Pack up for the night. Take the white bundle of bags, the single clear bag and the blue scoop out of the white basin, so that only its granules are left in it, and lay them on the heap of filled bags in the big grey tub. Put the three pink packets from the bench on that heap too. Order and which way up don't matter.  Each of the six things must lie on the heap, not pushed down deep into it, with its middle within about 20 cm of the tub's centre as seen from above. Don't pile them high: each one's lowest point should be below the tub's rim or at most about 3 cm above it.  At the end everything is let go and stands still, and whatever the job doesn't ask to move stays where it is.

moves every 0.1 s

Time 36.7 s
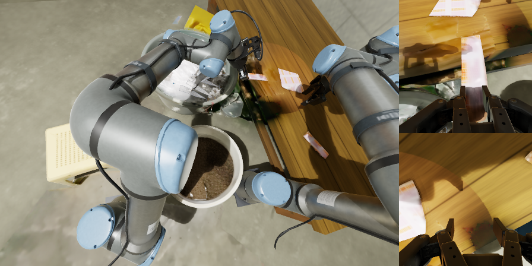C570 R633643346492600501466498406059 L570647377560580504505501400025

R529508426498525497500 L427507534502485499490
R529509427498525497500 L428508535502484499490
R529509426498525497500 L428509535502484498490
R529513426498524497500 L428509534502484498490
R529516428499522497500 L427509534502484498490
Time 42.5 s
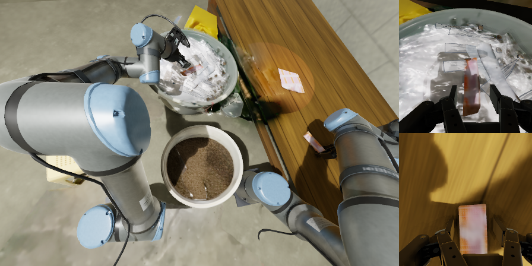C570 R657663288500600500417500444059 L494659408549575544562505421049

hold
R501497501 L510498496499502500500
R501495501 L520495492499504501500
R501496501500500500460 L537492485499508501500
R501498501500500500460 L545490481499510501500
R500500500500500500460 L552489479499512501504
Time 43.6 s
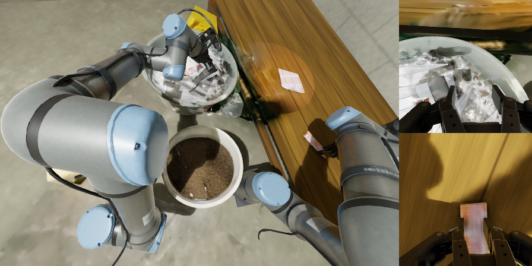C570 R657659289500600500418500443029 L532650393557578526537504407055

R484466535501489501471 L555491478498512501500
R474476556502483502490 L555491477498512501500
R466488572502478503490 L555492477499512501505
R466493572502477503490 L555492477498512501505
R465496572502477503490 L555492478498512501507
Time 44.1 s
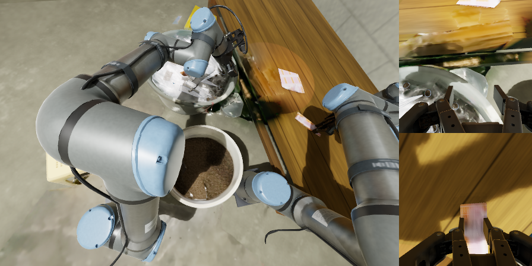C570 R645651315496600501438499422029 L557645383560579513518502402060

R465496573502477503490 L555491478498512501500
R465496573502477502490 L555491478499512501500
R465497573502477502490 L555492477499512502500
R465496573502477503490 L553496479499511501500
R465496573501477503490 L551500481499509501500
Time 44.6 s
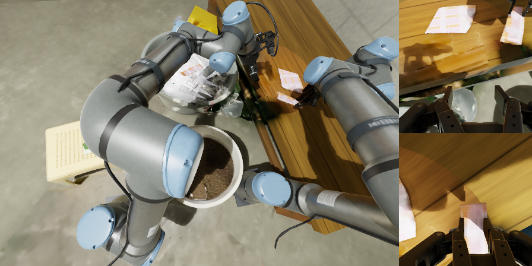C570 R628649348491600502470499405029 L581640374560580501500501400062

R469497565501480503490 L546508486499507501500
R473498556501482502490 L543513489499505501500
R481499540501487502490 L535520493
R485498531501490501490 L530521495
R492499515500495501490 L522519497
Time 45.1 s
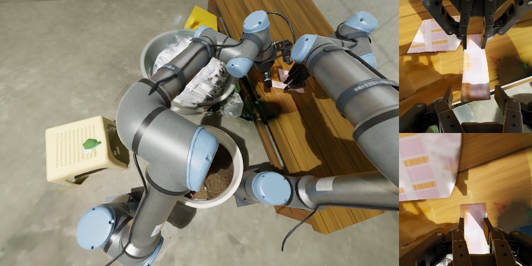C570 R619649368488599501492500400029 L597645370559580497495500400062

R496499507 L517515498
L509510499
L504506500
L501503500
L500503499
L500503499
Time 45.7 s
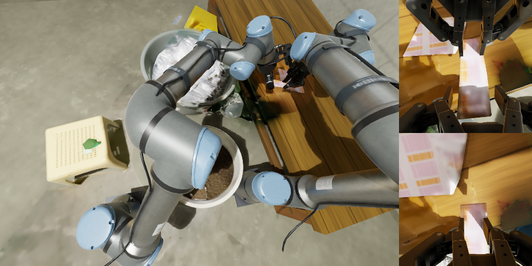C570 R617648369488599500494500400029 L601648370559580497495500400062

L500503499
hold
hold
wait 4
R500501499500501499490 L500500500500500500460
R500502499 L500500500500500500460
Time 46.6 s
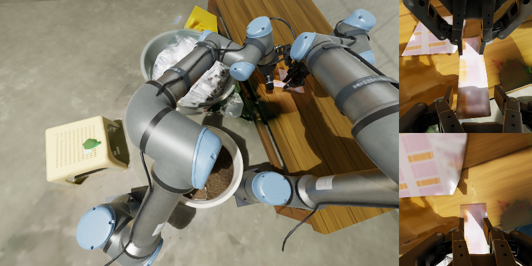C570 R617648369488599500494500400029 L601648370559581497495500400061

R500502499 L500500500500500500460
L500500500500500500460
L501500500499500500467
L501500500499500500467
R499499500501500500531 L501500500499500500467
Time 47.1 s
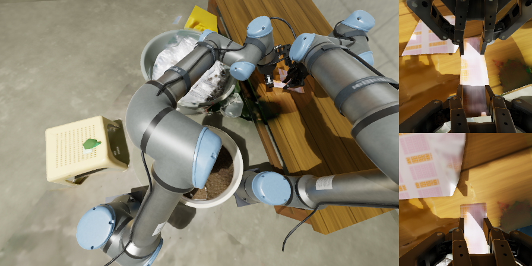C570 R618649369489599500493499400029 L601649370559581497495500400033

R499499500501500500531
R509488501500503500532 L483496501
R521477502500506500525 L466492503
R528477508499520500513 L443490513501497499490
R526488513498532500500 L433489522501494499490
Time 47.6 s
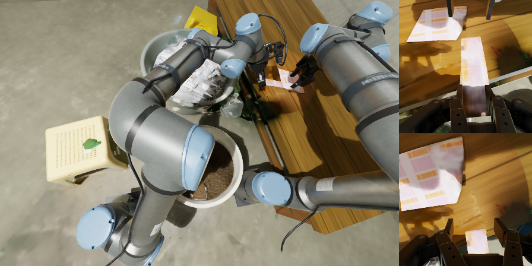C570 R623643370489599502484500401061 L591648371559581496495499400033

R521499518497541499500 L428495534501488499490
R519503519497541499500 L431498540501486499490
R517505519498541499500 L434503546502483498490
R518505519498541499500 L434504547502483498490
R518505519498541499500 L435504548501482498490
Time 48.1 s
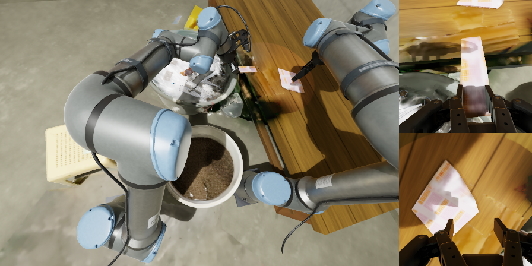C570 R633644379492600504423496436061 L557649391560579513520501402033

R517505519497540499500 L435504548501482499490
R517505519497540499500 L434504548501482499490
R517505519497541499500 L434505548501482498490
R517505518498541499500 L434504548501482498490
R517505518498541499500 L435507548501482498490
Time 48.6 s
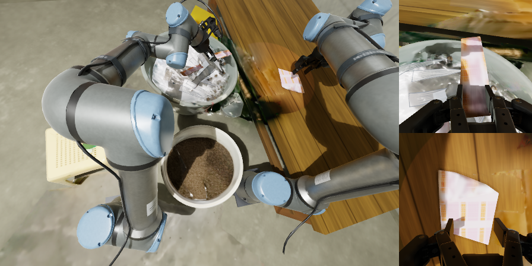C570 R640646388496600504400496496061 L527651412556577530547501412033

R517506518498541499500 L434508548501483499490
R518507519497541499500 L434508548501483499490
R518511519497540499500 L435511548501482499490
R519514521497540499500 L436516547501481498490
R518519519498535499500 L442532542501480498490
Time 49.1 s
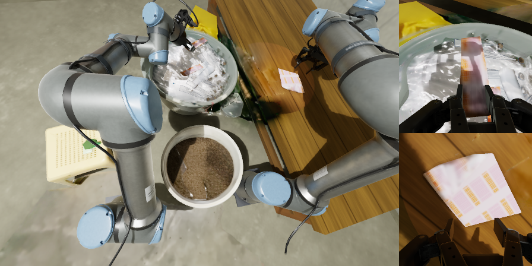C570 R648651397499600501417499556061 L498658433546576546570501428033

R517520518498531500500 L447543537501480498490
R513518513499522500500 L460551526501483499490
R510513511499517500500 L469550519500486499490
R505507505500508499500 L481540511500490499490
R503503503500504499500 L485530509500492499490
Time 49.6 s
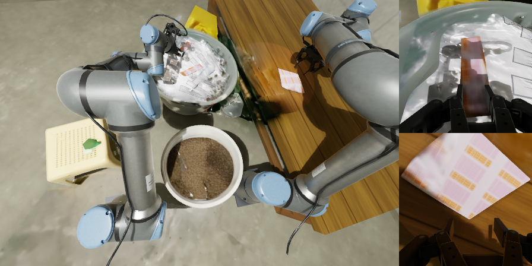C570 R653657402500600499437500578061 L484677443536575556584500446033

L492514504501496499522
L495506502500498500522
L498500500500500500522
L498499501500500500515
hold
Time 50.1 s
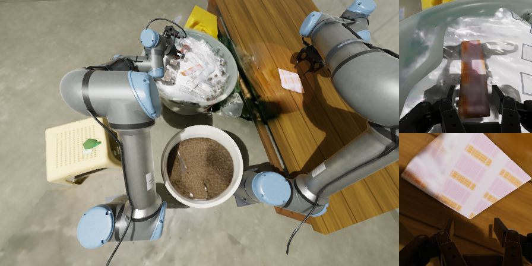C570 R653657402500600499438501578061 L482681444535574557586500448055

hold
hold
hold
hold
R499508497500500500520 L499486498
R499516495500500500520 L498473496
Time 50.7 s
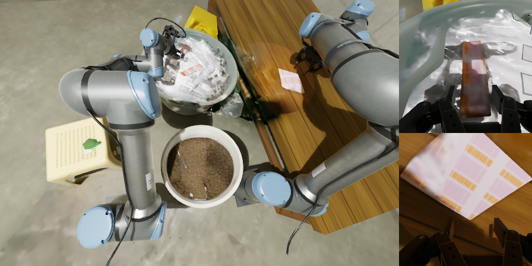C570 R653658402500600499438500578061 L481680444535574557586500449055

R498520493500501500519 L497457494
R499517495500501500508 L496452494
R499511496 L497455494
R500504499 L497463495
R500502499 L499480497
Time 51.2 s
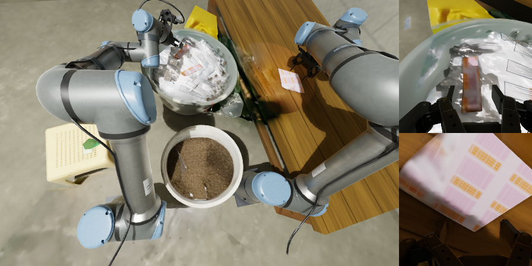C570 R652664399500600500438500579080 L480660441535574557586499449055

L499491499
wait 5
R500502500
R500502500
R500502500
R500502500
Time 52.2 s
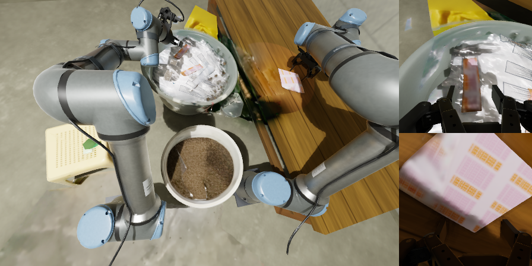C570 R652664399500600499438501579080 L480659441535574558586500449055

R500502500
R500502500
R500502500
R500502500
R500502500
